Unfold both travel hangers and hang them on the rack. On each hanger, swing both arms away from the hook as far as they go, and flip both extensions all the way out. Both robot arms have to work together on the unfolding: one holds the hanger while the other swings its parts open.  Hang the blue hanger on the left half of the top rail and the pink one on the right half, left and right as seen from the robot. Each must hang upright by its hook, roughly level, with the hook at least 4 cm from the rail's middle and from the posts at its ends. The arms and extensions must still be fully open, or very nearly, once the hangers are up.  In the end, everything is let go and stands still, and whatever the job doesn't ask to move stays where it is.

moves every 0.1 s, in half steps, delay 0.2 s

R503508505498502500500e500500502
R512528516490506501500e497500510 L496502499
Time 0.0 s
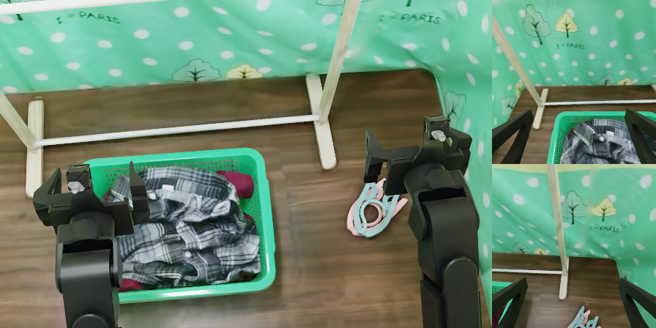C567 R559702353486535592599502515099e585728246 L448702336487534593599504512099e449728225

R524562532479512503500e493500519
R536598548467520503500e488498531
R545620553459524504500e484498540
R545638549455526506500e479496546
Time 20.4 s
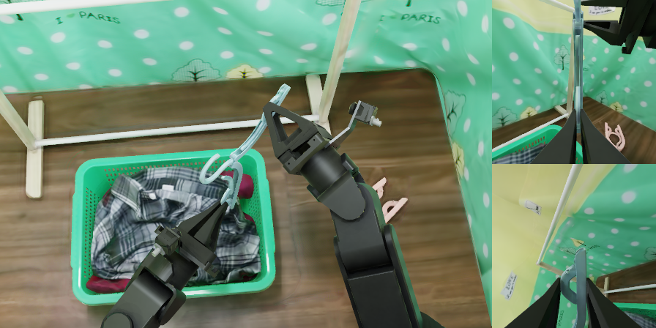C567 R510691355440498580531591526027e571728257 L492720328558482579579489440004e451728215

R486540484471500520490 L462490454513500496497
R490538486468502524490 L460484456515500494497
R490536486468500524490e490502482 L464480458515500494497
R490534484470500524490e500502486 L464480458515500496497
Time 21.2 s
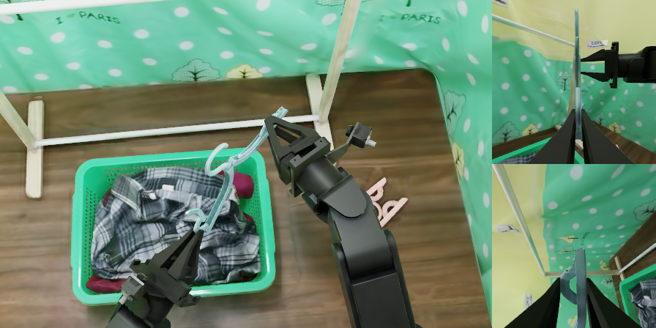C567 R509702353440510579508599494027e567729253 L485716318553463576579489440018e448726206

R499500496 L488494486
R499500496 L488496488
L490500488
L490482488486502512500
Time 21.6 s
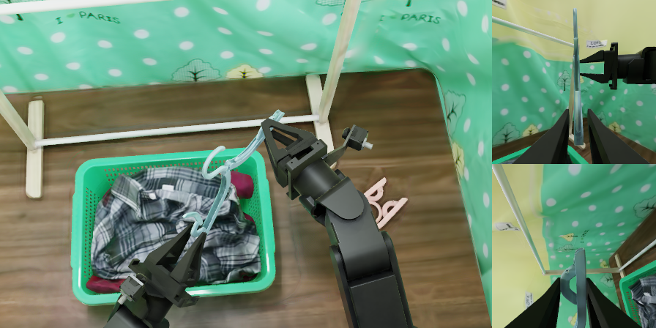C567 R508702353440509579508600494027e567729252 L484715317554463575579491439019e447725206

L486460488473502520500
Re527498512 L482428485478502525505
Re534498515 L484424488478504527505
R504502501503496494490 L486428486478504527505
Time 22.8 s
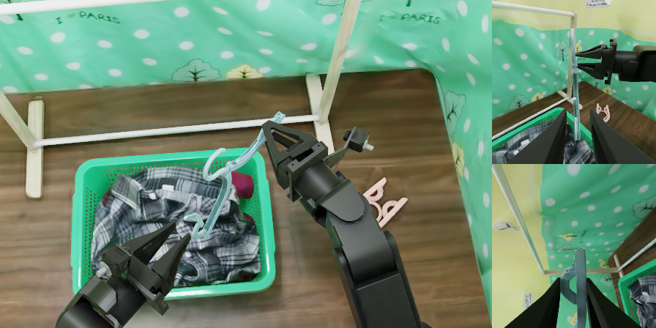C567 R508703352439510579508599494027e572729254 L480700313562507578578490439025e434720204

L497496506
L497498504
L500500502
hold
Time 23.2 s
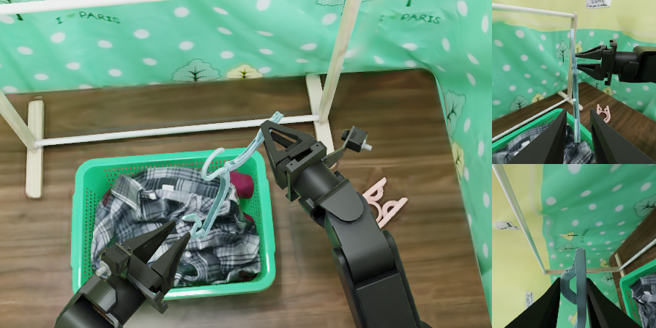C567 R508702352439509579508600494027e572729254 L480699313562506578578491439025e433720205

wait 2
L508500513
L516502527
L525502534
L536504531497502495500
L532502519497504493495
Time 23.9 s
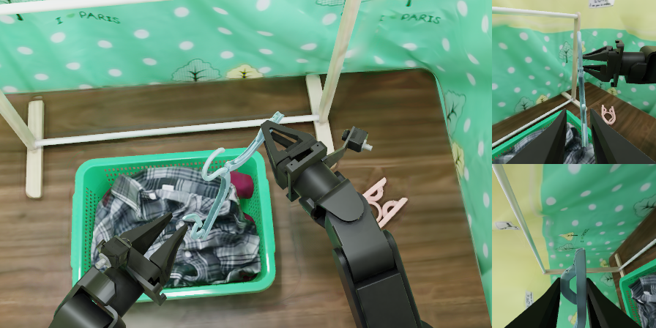C567 R508702352439509579508600494027e572729255 L479699317560507579580494440025e433721208

L521500507499502494495
L514504500499502494495
L516502498499502494495
L514506500499500496495
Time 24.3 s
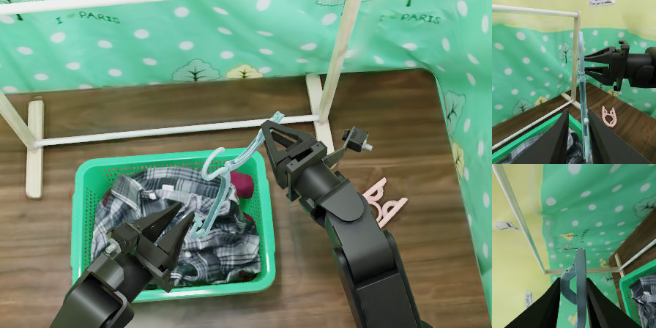C567 R508702352440509579508600494027e572729255 L481699320561507579579494439020e435722212

L514504500499500496495
L510504497499502496495
L508502497498502498495
L504504499498500498495
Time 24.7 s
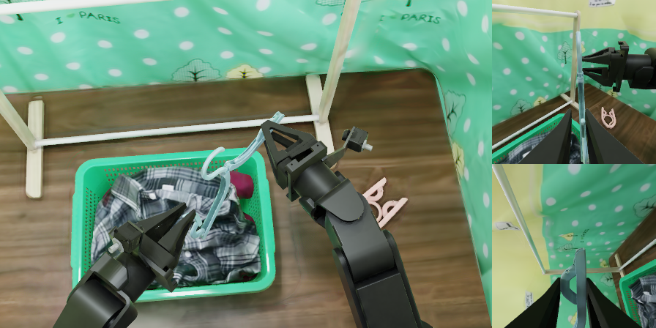C567 R508702352440509579508600494027e572729255 L483699320561507579579492439012e436723212

L502500498500500498495
L500500500500500500495
hold
hold
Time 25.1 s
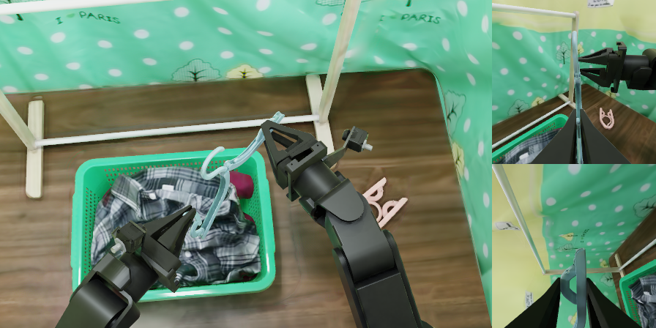C567 R508702352440509579508600494027e572729255 L483699320562506578579492439003e436723211

hold
L481508477500500500508
L466514455
L456534439
L454544439497500510500
L458556443494502511500
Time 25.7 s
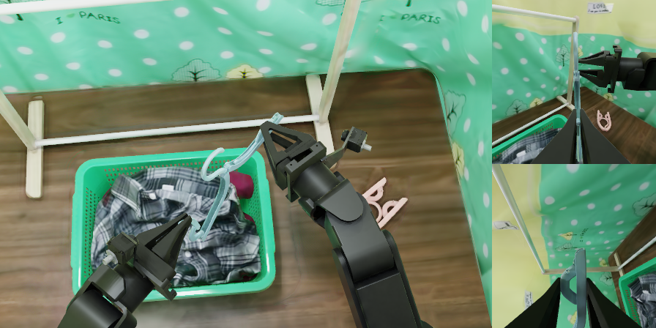C567 R508703352439510579508599494027e572729255 L480701315561501579579489439004e436721205

L463562448495502509500
L468574459495502509500
L471584465493500509500
L477590476491500507500
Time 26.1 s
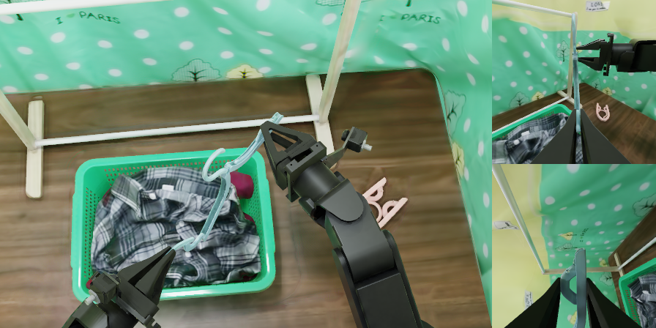C567 R508703352439510579508599494027e572729255 L475709306561501579579491439004e435718194

L484594482491502507500
L495594495491500505500
L502592502492500503500
L518582513492500499500
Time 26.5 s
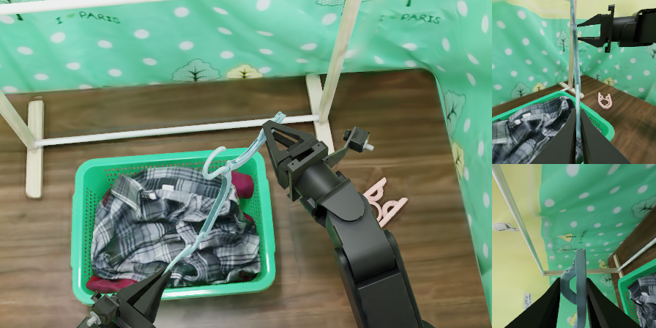C567 R509703353440510579508599494027e572729255 L473723303561503579579494439004e436717191

L527576524494500499500
L533566535
L538560542494500499508
L524536530
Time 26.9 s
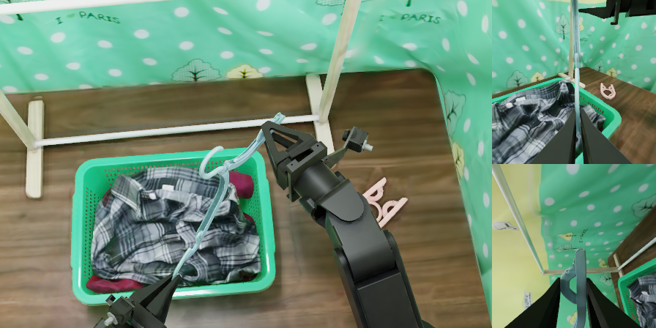C567 R509703353440510579508599494027e572729255 L477737307561505579579493439005e439719194

L508514513
R496500497 L502504502
R496500497 L504504503
R496500497 L504504503
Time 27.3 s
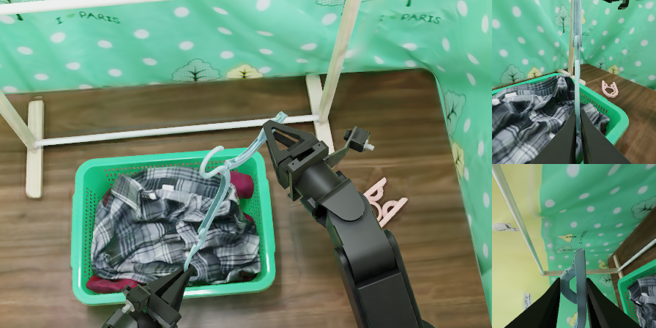C567 R509703353440510580509599494027e572729255 L480741310561506579579491440004e441722199

R496500497 L504504503
R496500497 L504504503
R496498497
R496500497
R496498497
R496498497
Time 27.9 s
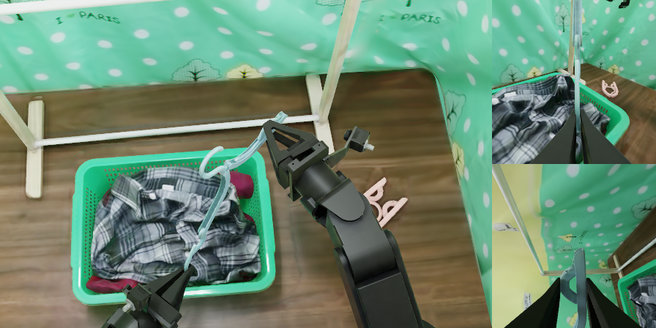C567 R509703353440510580509599494027e572729255 L480742310561506579579491440004e441722199

L502500500502502500528
R496498497 L502498500502502500528
R506500501 L496494501502500500518
R513504506 L494490501
R511504506 L494490501
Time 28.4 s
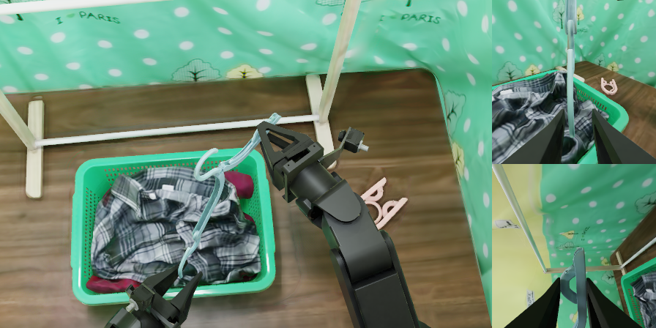C567 R507702352439509578507600494027e571729255 L481743310562508578579491439031e441722199

R510504503 L494494501
R510506503 L496494501
R506504503 L479478479502500500505
R504502503 L462462458502500498505
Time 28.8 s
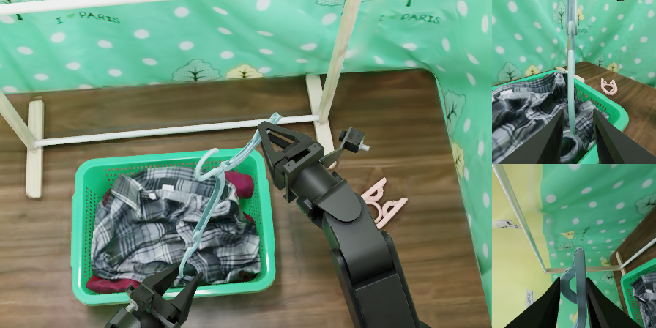C567 R507702352439509579507600494027e571729255 L481743310562507578579491439031e441722198

L476442482504498501500
L494438511
L516414543508500501500
L526404556512500500500
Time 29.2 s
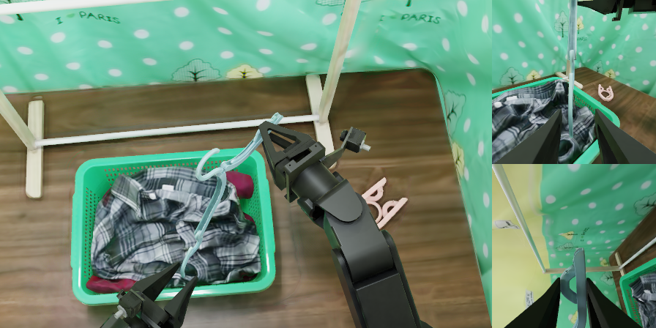C567 R508702352439509579508600494027e572729255 L479734308561506579579488440035e441721197

L540418560508500497500
L558426563509502495500
L543452539507502493500
L518476513505502495500
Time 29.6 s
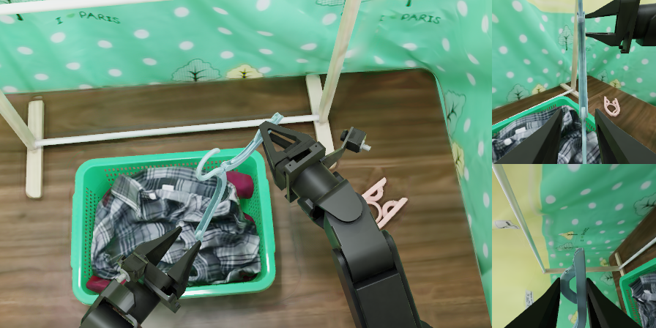C567 R508702352439510579508600494027e572729255 L484719320561503579579492440035e442724205

L507502497
L505504495
L505506495
L505504495
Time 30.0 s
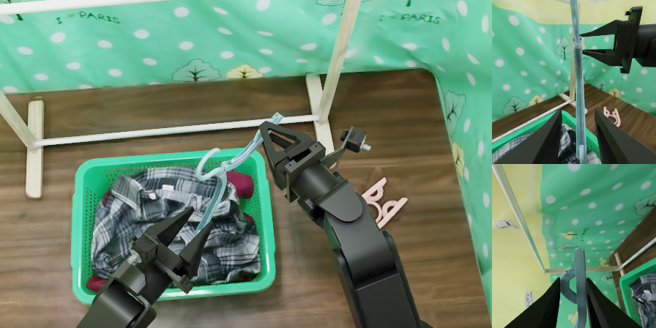C567 R508702352439510579508600494027e572729255 L486715323561500579579492439035e444725210

L505504495
L505504495
L505504497
L504502499
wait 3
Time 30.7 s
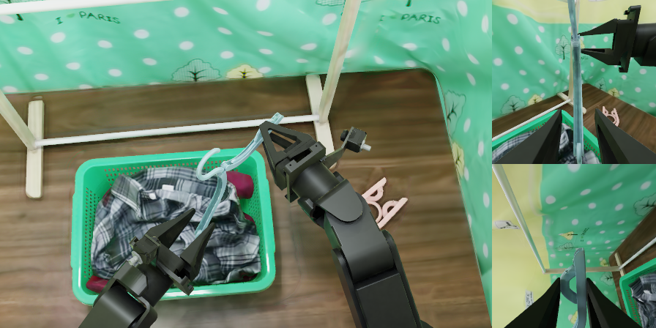C567 R508702352439510579508600494027e572729255 L486715322561500579579492439035e445726210

hold
L508502511500500500495
L517504521500500500495
L518504527
L508500525
L503500525502498500500
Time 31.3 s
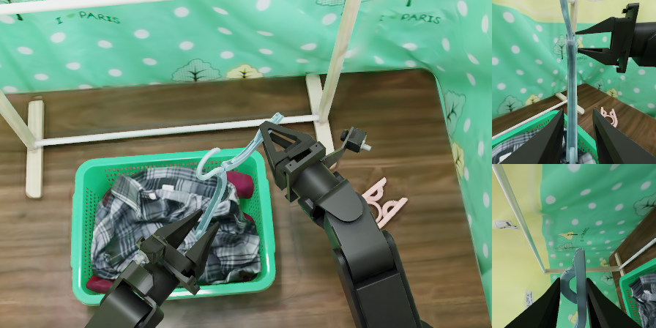C567 R508702352439510579508600494027e572729255 L490716323562500579578491439030e446726211

L505500523
L507502523502500498500
L507500523
L504502525
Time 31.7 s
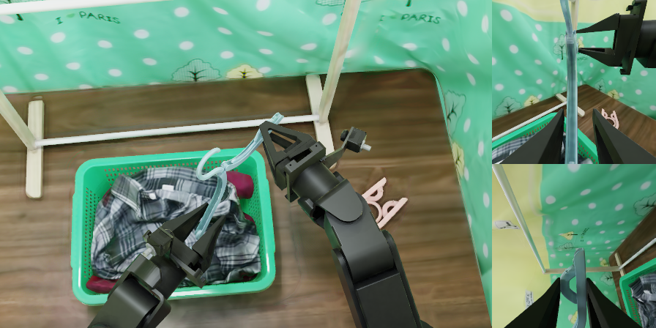C567 R508702352439510579508600494027e572729255 L491716326561498579579490439030e448727213

L507500523
L503498521
L500498514502498500470
L496498512502498500470
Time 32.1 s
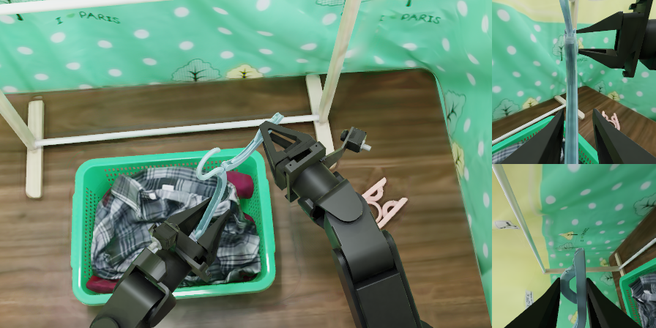C567 R508702352439510579508600494027e572729255 L493717328562498579578490439030e449727215

L499498510502500500484
L499498508502502502491
L499500508502500502491
L497498508502500500491
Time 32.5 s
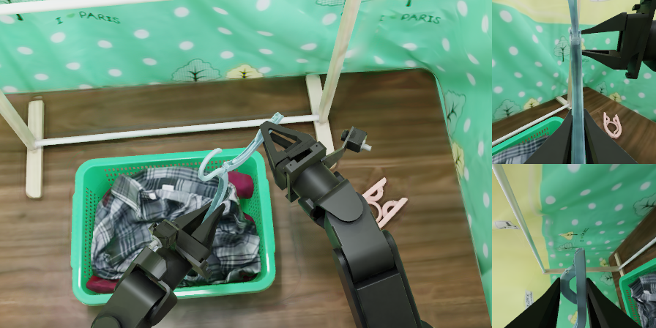C567 R508702352439509579508600494027e572729255 L492717329561498579579491439010e449728216

L497500506
R496500497 L497500506
R496500497 L497500504
hold
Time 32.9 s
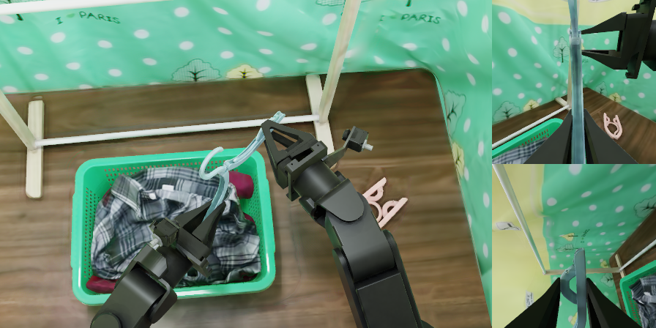C567 R508702352440509579508600495027e572729255 L492717329561497579579491439010e449728217

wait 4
R498500500500500500514
R498500500500500500509
R498500500500500500508
hold
L501498496
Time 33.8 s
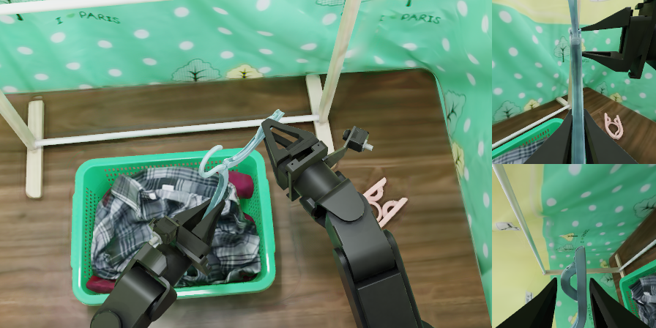C567 R509702353440509579508600494035e572729254 L492717330561498579579491439010e449728217

L501498496
R513498482 L501498496
R527496464
R537490451504502501500 L497498495512498514491
R541488451507504497500 L493494495522494527491
R532486460509504495500e541500468 L489486490533492537491
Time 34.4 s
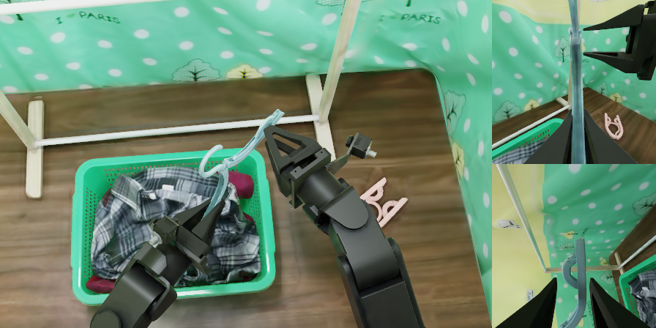C567 R511702347439509579508600494035e575729251 L492718330560498580580497440010e449728217

R525482469511504495500e538498477 L490486484542492546491
R514486474511502495500 L491486478540494546491
R507486477511504495500 L485486480540494548491
R507490479509504493500 L481484479541494550491
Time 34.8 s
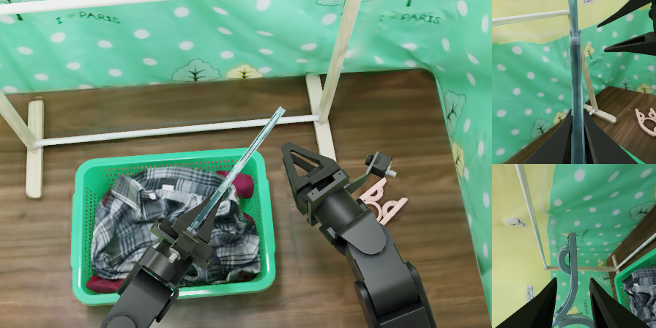C567 R516700341442506581510599500035e580729245 L491714330555491583580536452010e448727216

R509488479509504495500 L485486478539494550491
R511488479511504495500 L487484476537494550491
R509488479509504495500 L487482476537494550491
R509490479509504493500 L487478476539494550491
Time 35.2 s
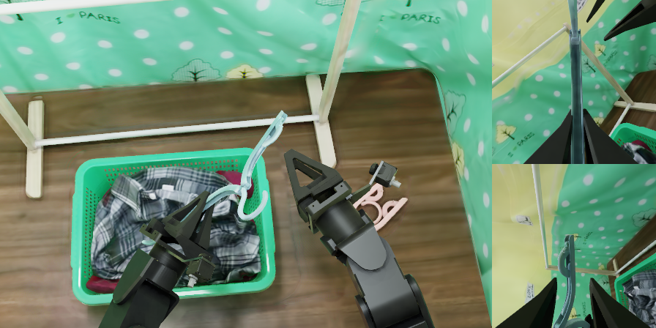C567 R517697338445502583514599507035e582729242 L488709329552483584563574476010e444726214

R507486479511504494500 L488478474539492550491
R509490479509504493500 L490480474539492550491
R509490479509504495500 L492480473539494550491
R506492485507502497500 L493492481520498531491
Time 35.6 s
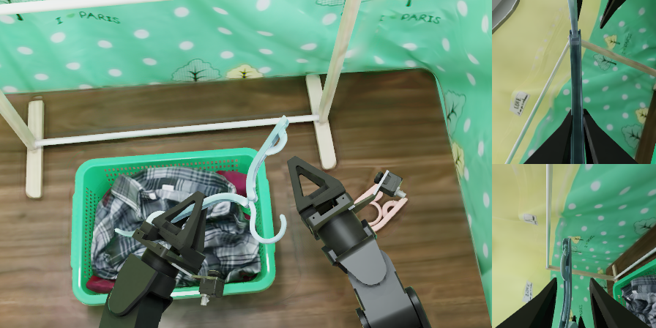C567 R518696335448500585519597512035e584729239 L486702326551475582534594508010e440724213

R503498490 L494506487501502510491
R505498497 L495508489497504506491
R505498497 L495508489497504506491
R505498497 L493508491
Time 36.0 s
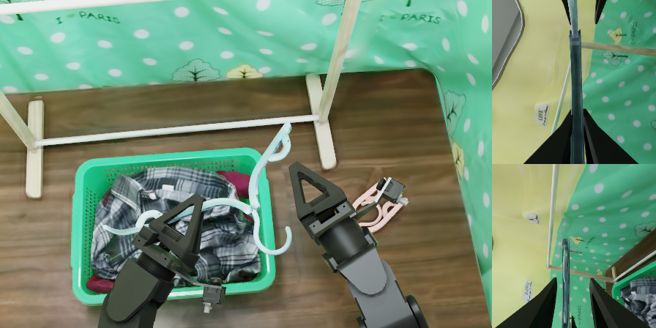C567 R518695333448498586520597514035e585729237 L486701325553473581523596517010e437723213

R504498499 L495506491
R502500498 L497506492
L499504494
hold
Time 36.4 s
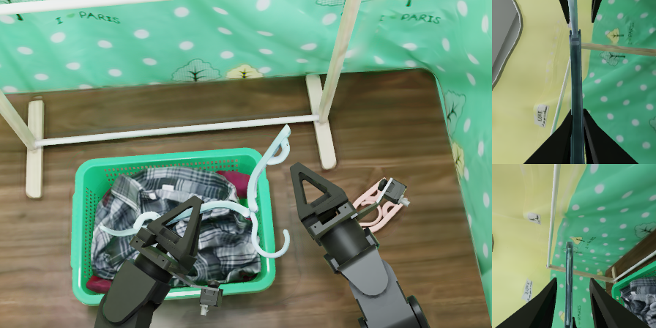C567 R519695333448498586520597515035e585729237 L486701324554475580521596516010e435723212

hold
hold
hold
R491498509500498500492
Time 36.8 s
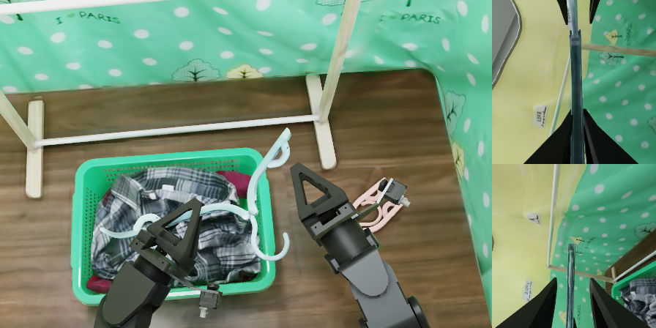C567 R519695333448498586520597515035e585729238 L485702323555475580520597516010e435722212

R484498516498494500492
R479498519498494500495
R484492516
R482504512498496502494
R480506513498494502494
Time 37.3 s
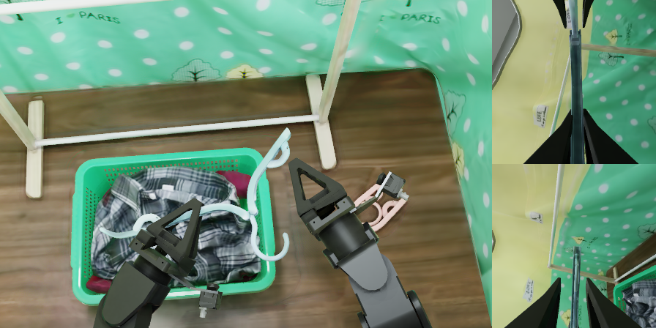C567 R518693335447497585521597516027e585729240 L485702323555475580520597516010e435722212

R479504517
R479500517498496500500
R478502515496494501500
R482500512
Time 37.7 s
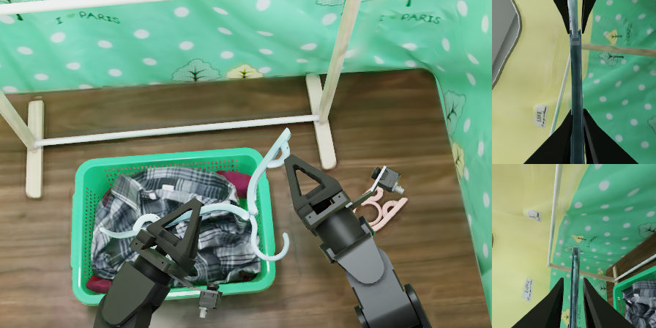C567 R516693336445498584521596516021e584729243 L485702323555475580520597516010e435722212

R487502508498498502492
R489502506498498502492
R489502506498498502489
R489500506500498502492
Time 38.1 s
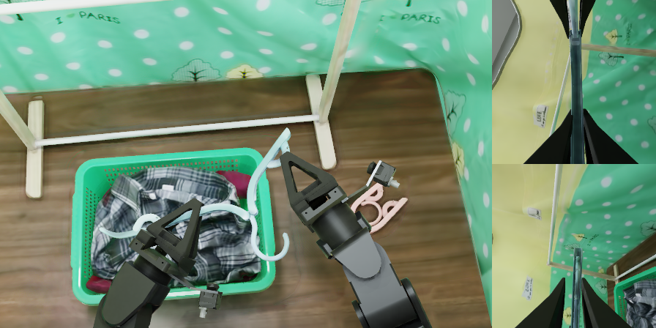C567 R515693337444499583521597516012e584729245 L485701323555475580520597516010e435722212

R489498506500498502494
R491498505
R493498503
R496500499
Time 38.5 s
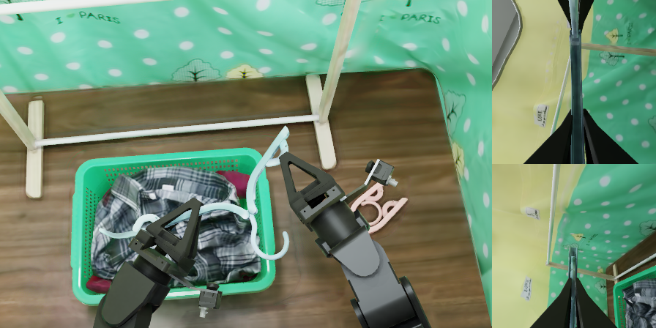C567 R514693338444499583521597515004e583729245 L485701323554475580520597516010e435722212

hold
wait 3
R500500498498488500497 L491500517504514503492
R504500499494476497497 L481500536505528505492
R510500499495472491497 L473498559509532509491
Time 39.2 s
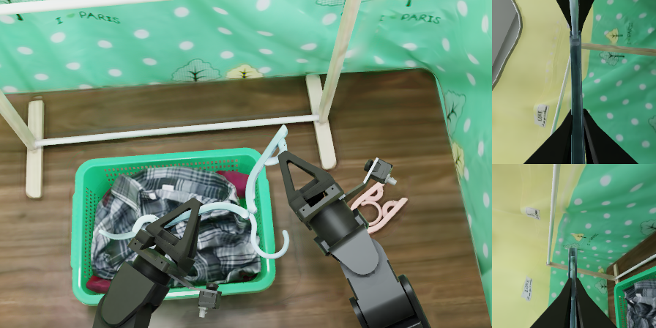C567 R513693338441499581519597515004e585728247 L485701322558474577522596516010e432721215

R514496498497472492497 L477496563509532507491
R515498496497472493497 L483498562507530507491
R515502496495472493497 L485498564507530507491
R512502498495472493497 L486496567507530507491
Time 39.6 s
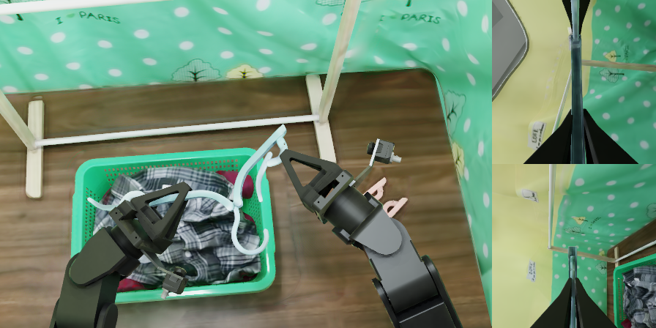C567 R515693338426504567519597515004e593726253 L481701331577473558521596516010e424717228

R512500500495472493497 L490496569505530507491
R508502499497482495517 L495498548501516504491
R504502499501494496517 L500500530
R503502496500500498514 L503502508
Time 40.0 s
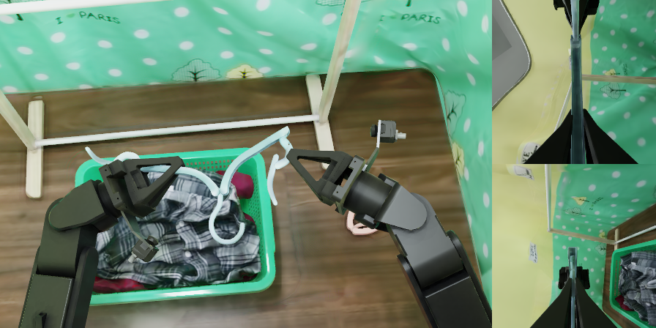C567 R516693338415509552520597515006e599723259 L478700341588475539520597516009e420713243

R506504499e497504492 L501498508
R508502501e497504492 L499498508
R508500501 L499496508
R510500501 L501498508
